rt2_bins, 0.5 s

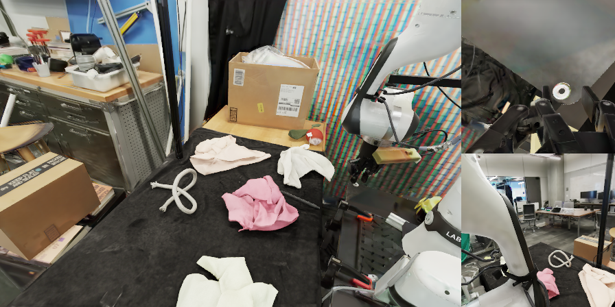R 185 -262 1, 0 1 -100, 76 65 1, 34. Camera 292 545 540, 40 -72 -56, -86 -51 4

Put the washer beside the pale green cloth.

0 130 125 118 128 128 128 151
